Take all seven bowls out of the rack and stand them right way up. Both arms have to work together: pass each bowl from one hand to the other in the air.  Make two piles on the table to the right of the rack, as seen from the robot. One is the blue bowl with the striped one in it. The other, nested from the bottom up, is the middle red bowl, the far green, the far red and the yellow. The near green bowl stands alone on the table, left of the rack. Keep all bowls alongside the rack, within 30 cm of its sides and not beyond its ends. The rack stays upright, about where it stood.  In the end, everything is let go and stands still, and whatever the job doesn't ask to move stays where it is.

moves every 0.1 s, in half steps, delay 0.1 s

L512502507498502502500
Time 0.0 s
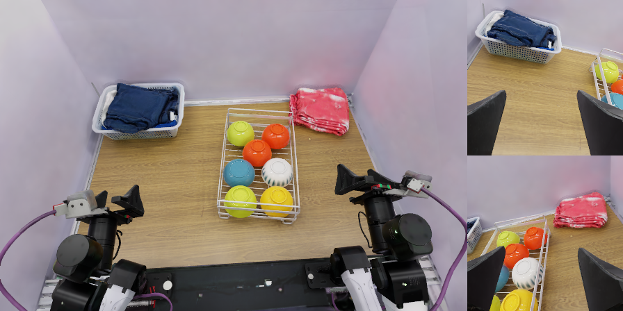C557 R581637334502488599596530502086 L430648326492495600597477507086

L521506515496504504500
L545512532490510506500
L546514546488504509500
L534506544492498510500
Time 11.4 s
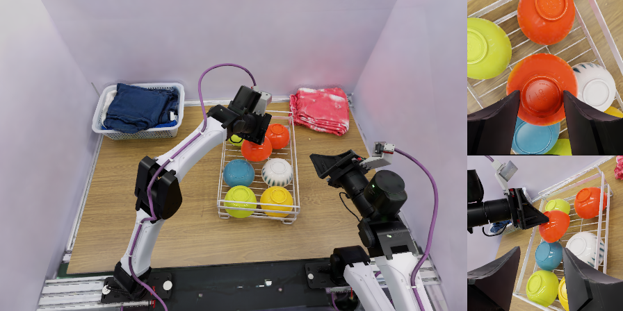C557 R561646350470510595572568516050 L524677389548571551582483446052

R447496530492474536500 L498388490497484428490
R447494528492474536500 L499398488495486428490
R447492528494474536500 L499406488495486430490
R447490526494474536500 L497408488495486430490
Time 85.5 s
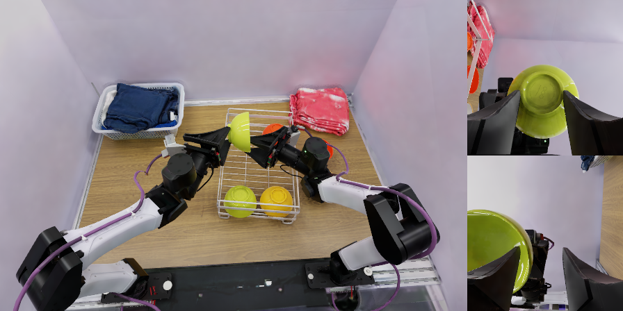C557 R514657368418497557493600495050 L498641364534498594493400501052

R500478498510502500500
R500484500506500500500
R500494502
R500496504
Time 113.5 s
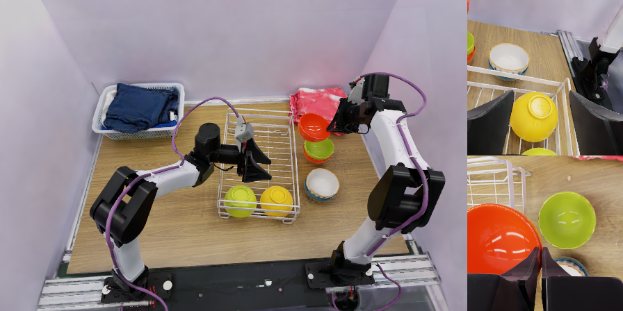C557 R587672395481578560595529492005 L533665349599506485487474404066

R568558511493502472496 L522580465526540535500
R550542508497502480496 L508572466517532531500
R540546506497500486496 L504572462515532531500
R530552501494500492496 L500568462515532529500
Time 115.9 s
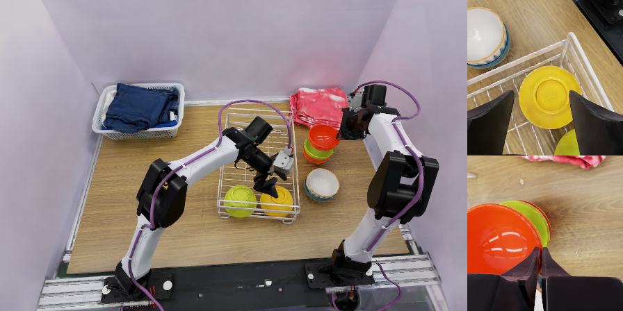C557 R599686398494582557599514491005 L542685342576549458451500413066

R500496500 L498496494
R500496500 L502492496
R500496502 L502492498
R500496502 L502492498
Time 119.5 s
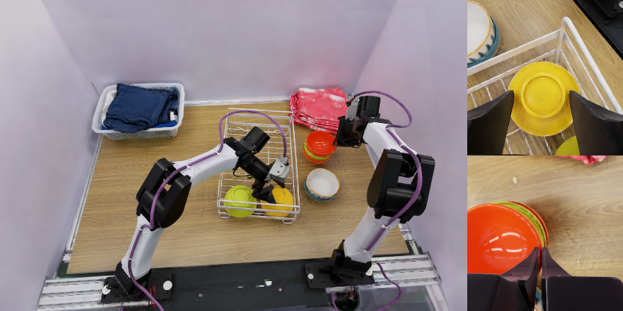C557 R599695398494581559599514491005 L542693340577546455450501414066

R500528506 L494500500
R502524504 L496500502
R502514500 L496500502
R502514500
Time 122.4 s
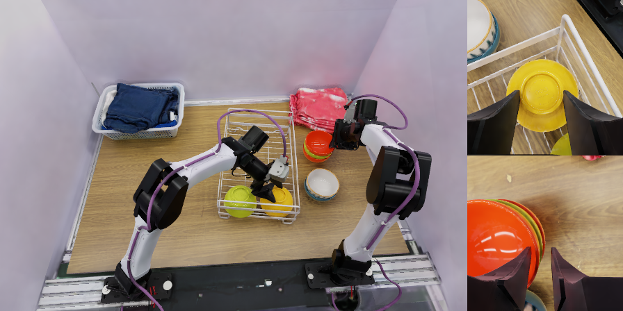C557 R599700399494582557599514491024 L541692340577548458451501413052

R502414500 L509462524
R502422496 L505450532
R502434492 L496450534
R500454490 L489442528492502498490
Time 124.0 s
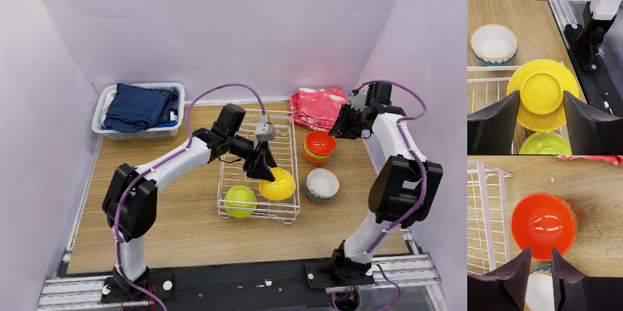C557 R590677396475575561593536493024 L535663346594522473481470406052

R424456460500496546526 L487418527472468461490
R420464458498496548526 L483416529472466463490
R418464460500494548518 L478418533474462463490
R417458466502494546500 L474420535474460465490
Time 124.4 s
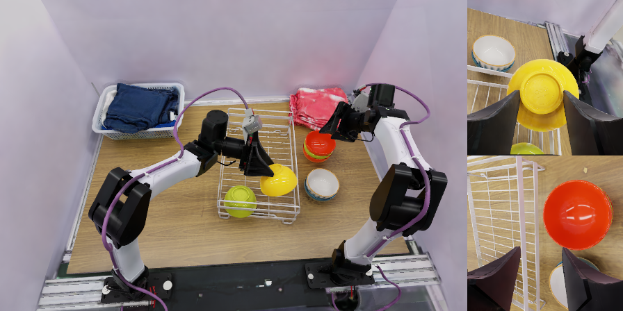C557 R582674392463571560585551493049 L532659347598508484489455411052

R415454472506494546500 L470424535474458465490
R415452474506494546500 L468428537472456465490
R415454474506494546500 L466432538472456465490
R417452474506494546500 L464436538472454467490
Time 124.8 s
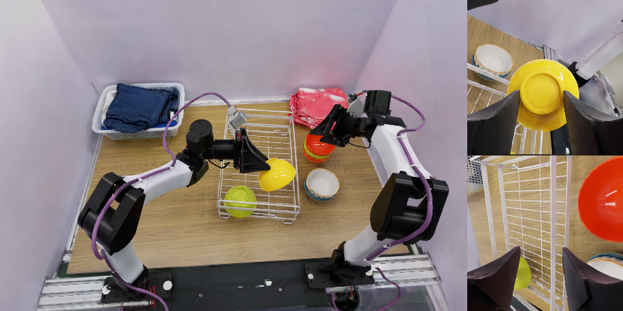C557 R572670387450562560574567493049 L528654349600497500498440420052

R417452474508494546500 L460440540472454467490
R419452474508494546500 L458442540470452467490
R421450474508494546500 L456444542470452467490
R423450476508492546500 L454448544470452467490
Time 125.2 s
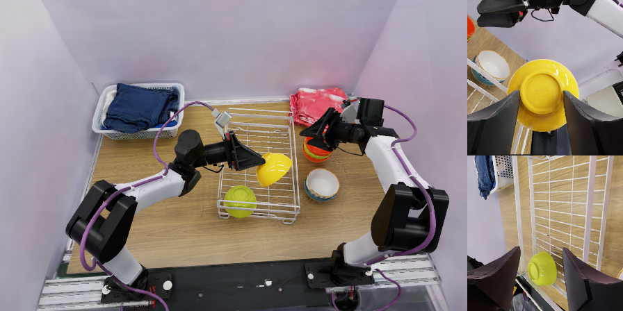C557 R561667383438551560560580494049 L523650351597490520506426433052

R423450476508492546500 L452450546470452467490
R423450476508494544500 L450454546470452467490
R423450476510494545500 L448456544470452467490
R425448476510494545500 L446458544470450467490
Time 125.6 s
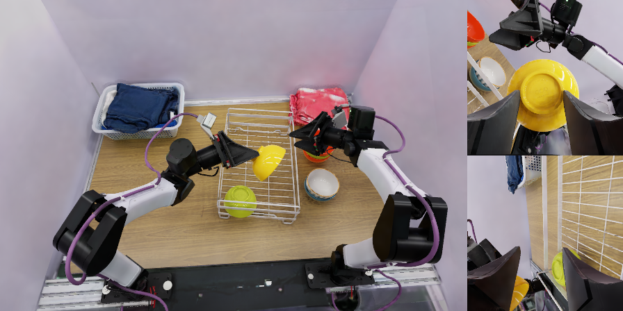C557 R549664379428536559541591495049 L517647355589487543510413452052

R427446479510494545500 L446460542470452467490
R429446481510496545500 L446466540467452468490
R429446481512496545500 L448474538465454470490
R435446481512498543500 L450482536465456472490
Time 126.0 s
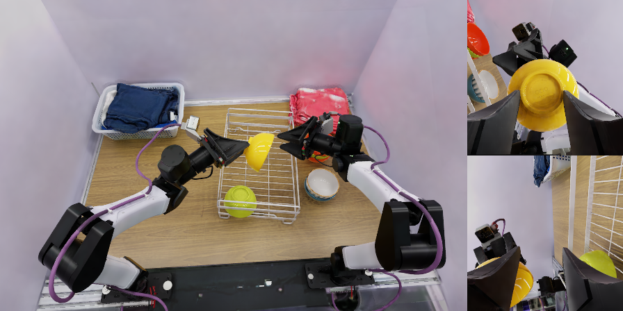C557 R537662375421521557522597496049 L509643358576485563507405469052

R456450490512500533500 L465488530473466479490
R464452496511502529500 L467492528475468481490
R470460499509502526500 L471496527477470483490
R468474497507502524500 L471496523479472483490
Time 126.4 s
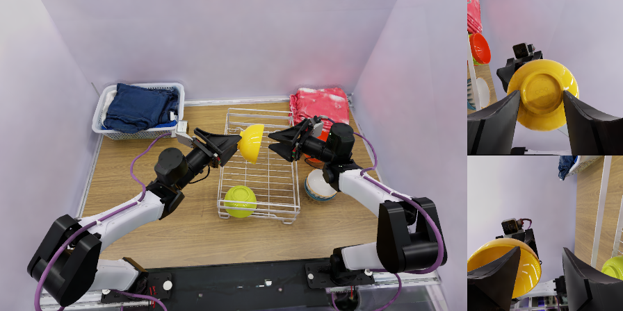C557 R530656372418506557508600500049 L505643361566490575503401484052

R472486497503502520500 L473492519485476485490
R480490501503504516500 L473490519487478485490
R484488501503504514500 L475492519489478485490
R484490501503502514500 L477492517489478485490
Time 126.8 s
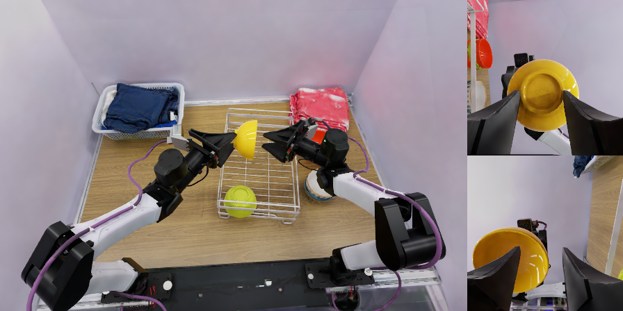C557 R526655371418499557499600501049 L501643362558495581500400494052

R482494501501502512500 L479490515489480485490
R486498501502502510500 L479490515491480488490
R488498501502502508500 L479488515491482488490
R494498502502502506500 L483486513496486490490
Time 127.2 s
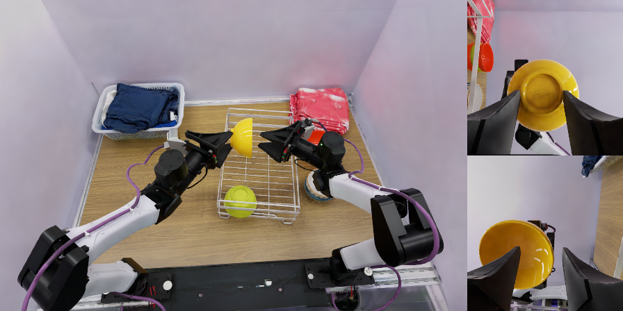C557 R524654371418495556495600501049 L499644363552499585497400501052

R498502504 L489482512500488490490
R498504504 L494480510504492492490
R500506502 L496478508506492492490
R500508502 L498476508506494492490
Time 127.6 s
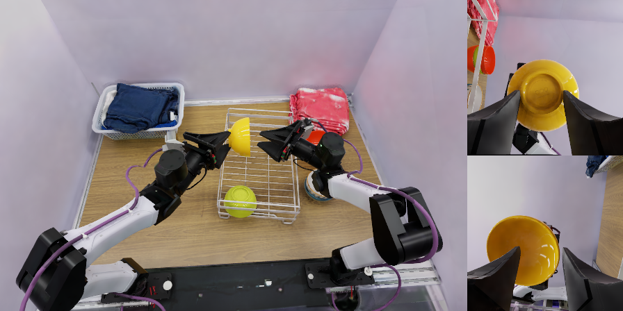C557 R524653371418493556493600502049 L498645364550501587495400504052

R498506502 L498476508506494494490
R498504502 L498476506508496494490
L498476506508498494490
L500476504508498494490
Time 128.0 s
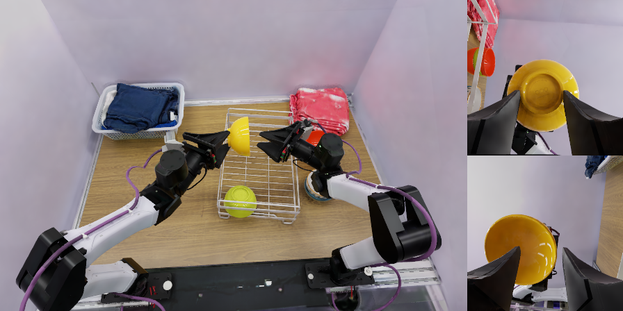C557 R523654371418493557493600502049 L498644364548501588494400504052

L502482502506500496490
L502488502
L502494502
L504498502
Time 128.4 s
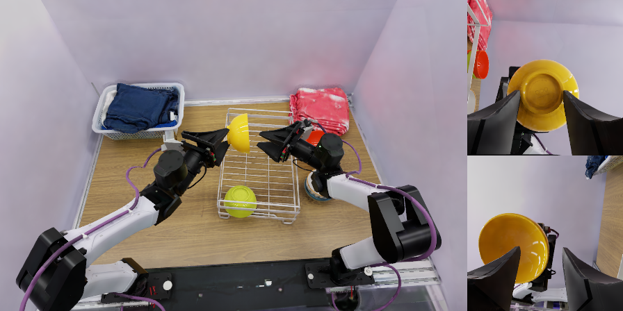C557 R523654371418493557493600502049 L497642364547497588492400501052

L504498502
hold
hold
hold
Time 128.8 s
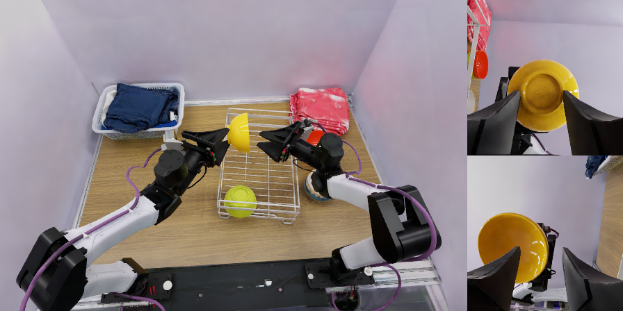C557 R523654371418493557493600502049 L497642364547497588492400501052

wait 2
L500504500
L500504500
R494500498
R486500495
R472500491
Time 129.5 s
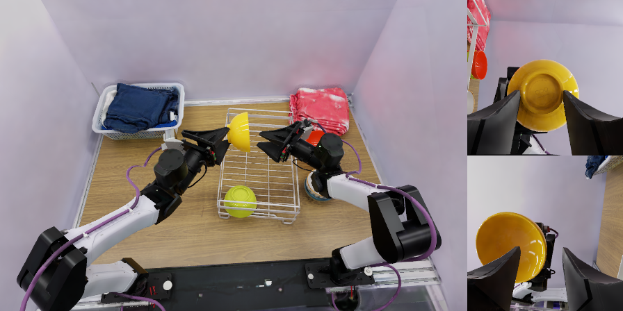C557 R523654371418493557493600502049 L498641365547497588492400501052

R466502490
R468502493
R476502497
R482504499
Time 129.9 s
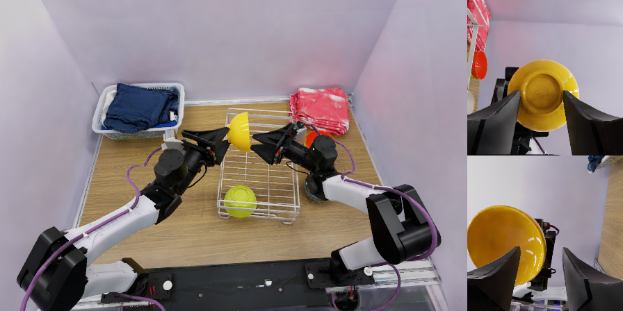C557 R517653369417493555492600501049 L498641365547497588492400501052

R484504501
R484504499
R486504501
R488504501
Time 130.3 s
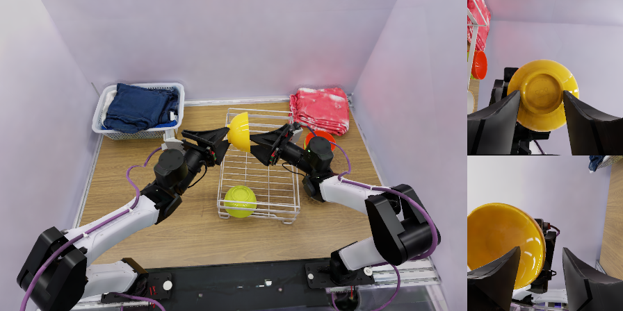C557 R514653368417492556492600501049 L498642365547497588492400501052

R490506502
R494504504
R498504504
R500504504
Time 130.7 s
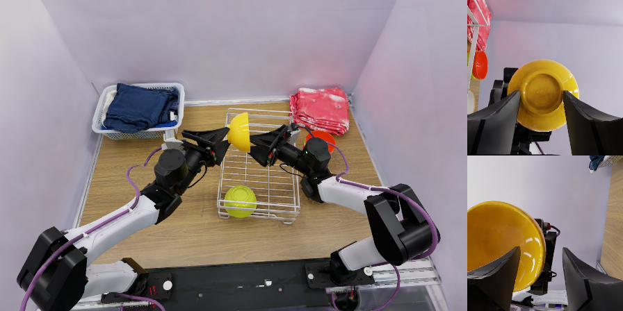C557 R513654367418492556492600501049 L498642365547497588492400501052

R500504504
R500504504
R500504504
R500504502
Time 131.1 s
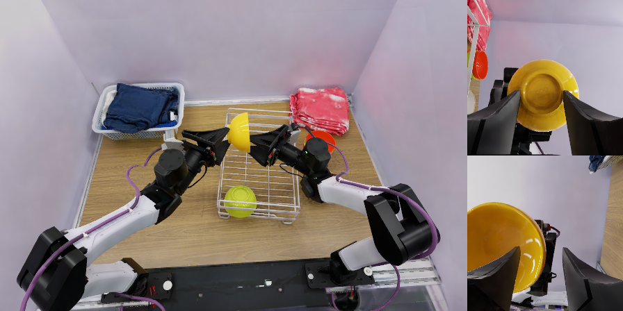C557 R513654368418493557492600501049 L498642365547497588492400501052

hold
hold
hold
hold
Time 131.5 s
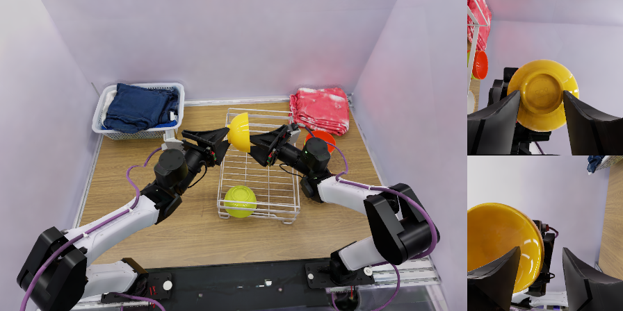C557 R513654368418493557493600502049 L498642365547497588492400501052

hold
hold
hold
R500498500500500500460
R500496500500500500460
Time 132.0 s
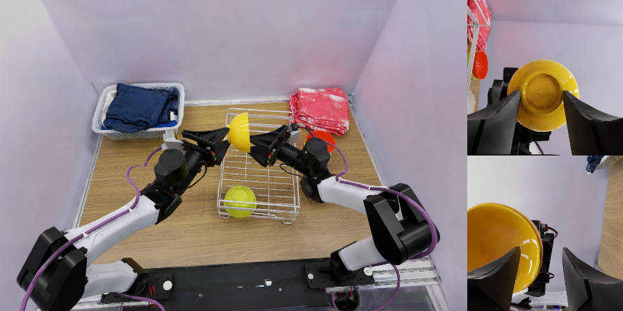C557 R513654368418493557493600501044 L498642365547497588492400501052

R500498500500500500462
R500496500500500500489
R500496500
R500494500
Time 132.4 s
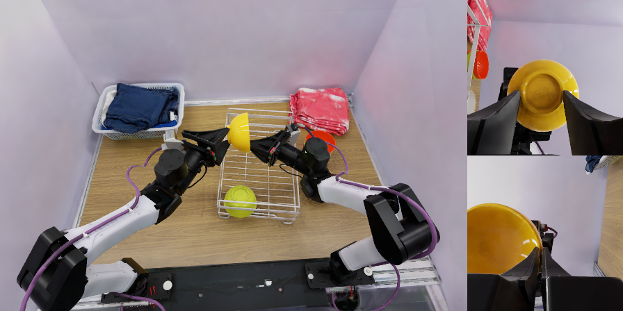C557 R513655368418494557493600501005 L498642365547498588493400501052

R500494500
R500494500
R500494500
R500494500 L500498500500500498516
R500494500 L500498500500500498515
R500494500 L500498500500500498515
R500488500
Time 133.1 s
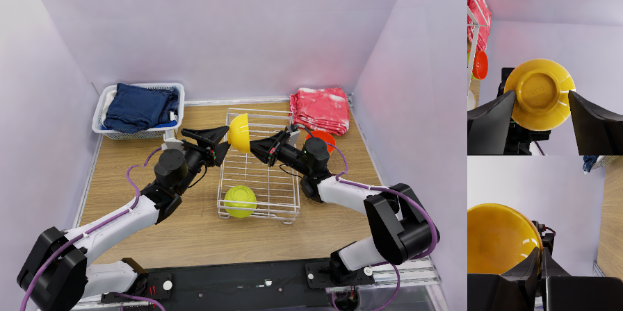C557 R513656368418496557494600499005 L498642365547497588492400501066

R500486500506500504496
R500486500506500504496
R500486500506500502496
R506486500 L494502500
R510488500504500498496 L488504499
R530490505505502488496 L472506499500502502500
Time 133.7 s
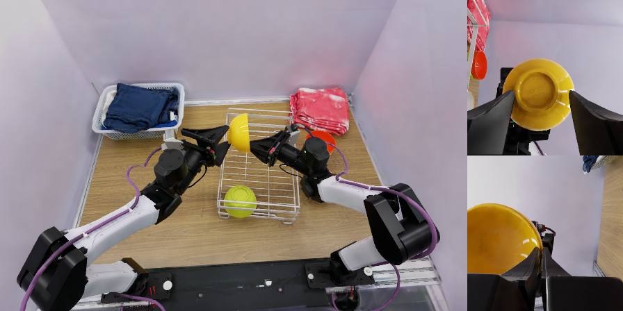C557 R513656368418496557494600499005 L498641365547497588492400501066

R548492508503500478496 L460508496
R573500517500502464496 L438516497500510502500
R583514520494500454496 L428530493500516502500
R562530509490496459496 L446538489498518504500
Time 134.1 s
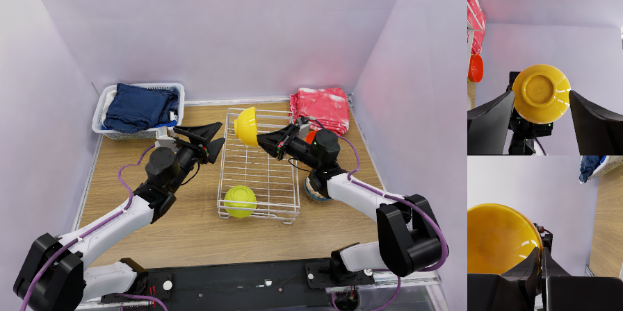C557 R521650371421499561503600505005 L491639366547494588490400498066

R560548505484494457496 L455550486498528504500
R564560505480494453496 L459552482498536504500
R556554503480494459496 L461550484500532502500
R568544507484496457496 L474558489498532502500
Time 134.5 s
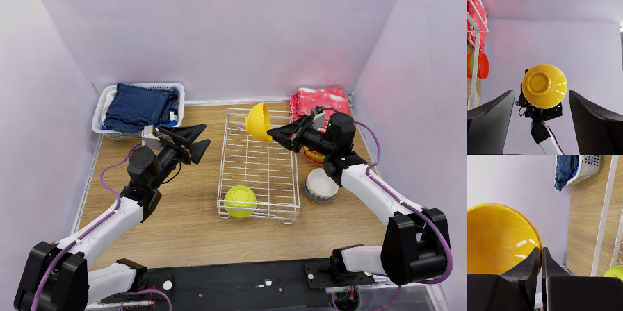C557 R534650377425517564526597504005 L479643368554493584490400497066

R570550503482494455496 L497564486498538502500
R560550501482492461496 L501560486498532502500
R568554507482494459496 L501554488498526502500
R570564505478494457496 L507542484500522502500
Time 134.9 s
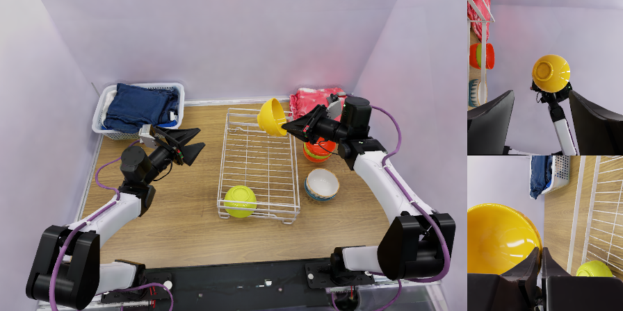C557 R543649380430530565542591504005 L478649368564493577490400499066

R558560501478494465496 L509532486500518502500
R570556505480498463496 L502530490498512502500
R574558505480498459496 L498526492496508502500
R564554507482498465496 L496522494
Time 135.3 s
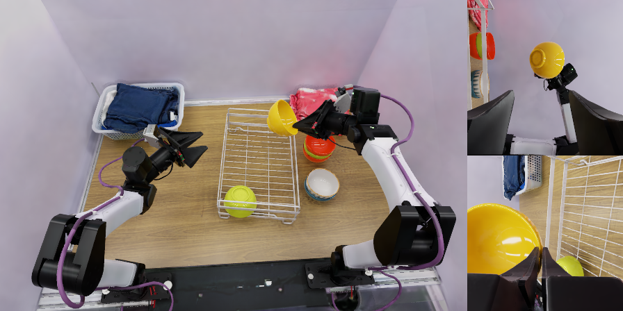C557 R552652383437544564559581501005 L480651367570491571490401498066

R572554511482500461496 L494524496494502502484
R576558508480500459496 L494526498494500502484
R566552505482500465496 L492526498494500502488
R574554509482500463496 L494526498492500502500
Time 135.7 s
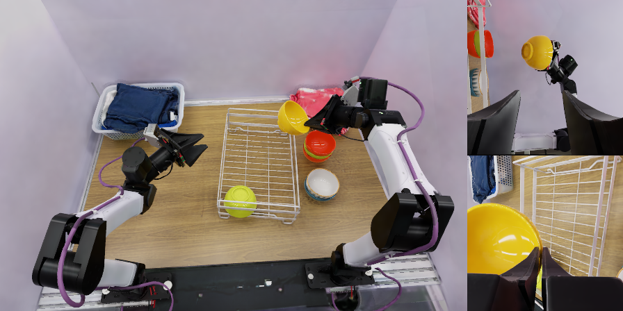C557 R563654387449557565574568499005 L480650367571490570490401496051

R578558508482500459496 L496524498492500502500
R566552507482500465496 L498514498
R574556509484502463496 L500508500
R578560510482502461496 L500506500
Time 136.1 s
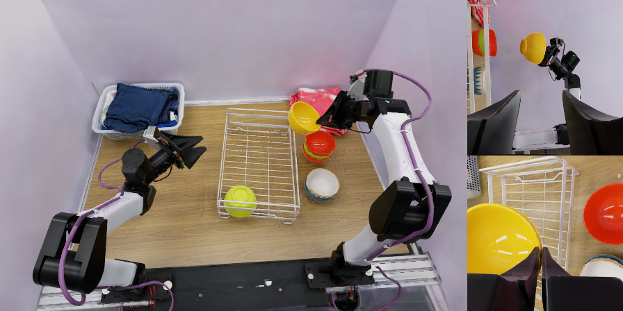C557 R574658391463567564586550496005 L480653366571492570490400499051

R568554507484502467496 L500506500
R574560511484502465496 L500504502
R576566510484504463496 L500504502
R568562509486502467496
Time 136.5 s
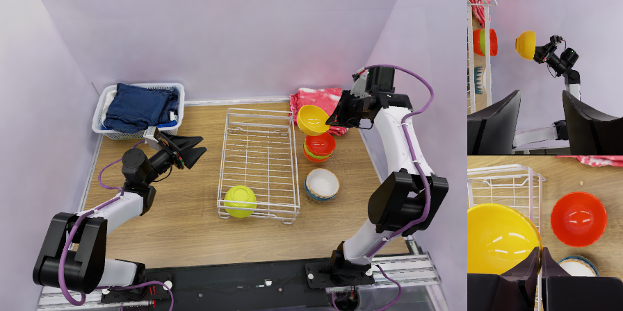C557 R584662395478574563594533494005 L480653366571493570490400500051

R564566511485502473496
R556566511489502479496
R550562510491502482496
R543556512493502486496
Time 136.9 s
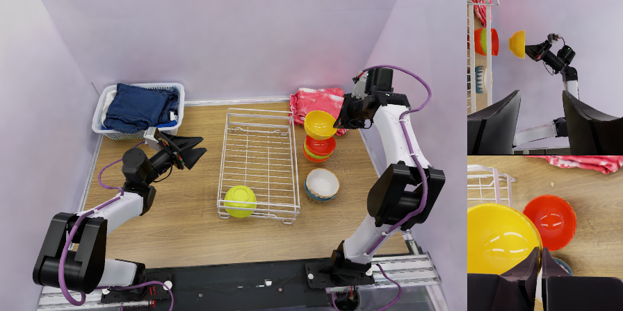C557 R591668397488578561597522492005 L480654366571493570490400500051

R532554505492502490496
R524560501490500496496
R520564497488500497496
R518564495488500499496
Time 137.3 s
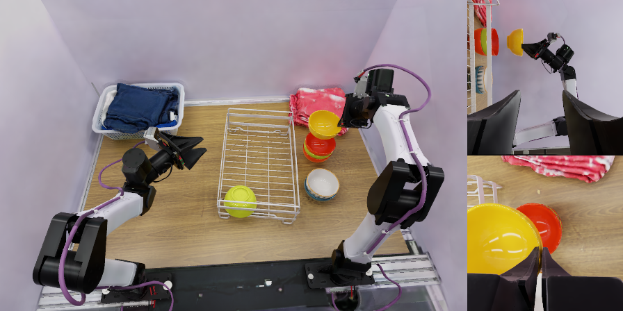C557 R595669399493577563599515492005 L480654366571494570490400500051

R516564495488502501496
R514564495488502501496
R514562495488502501496
R514560495488502501496
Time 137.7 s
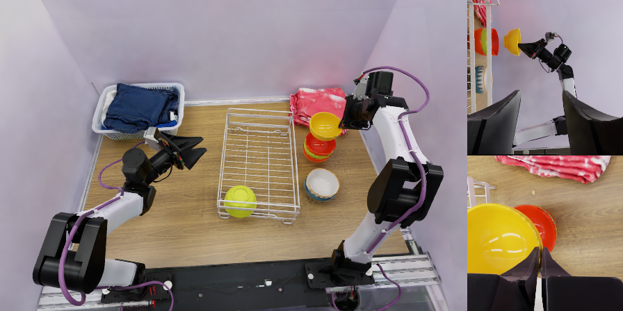C557 R597672400494578563599513492005 L480654366571494570490400500051

R510554492488502503496
R508550490488502503496
R505548488488500503496
R505548488488500503496
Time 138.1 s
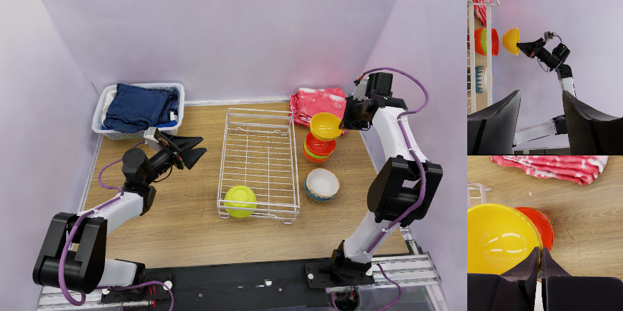C557 R598673400495578563599513492005 L480654366571494570490400500051

R505548488488500505496
R505548486488502505496
R503542488488500505496
R498526492492500504496
